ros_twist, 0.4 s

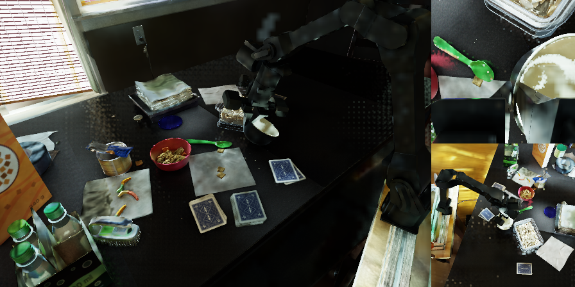R 421 -75 81, 32 11 -94, -64 -71 -30, 4. Camera 96 477 503, 50 -61 -61, -80 -60 -6

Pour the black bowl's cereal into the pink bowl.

twist: {linear: {x: 0.042, y: 0.047, z: -0.050}, angular: {x: -0.68, y: 0.64, z: -0.02}}
gripper: {position: 0.002}
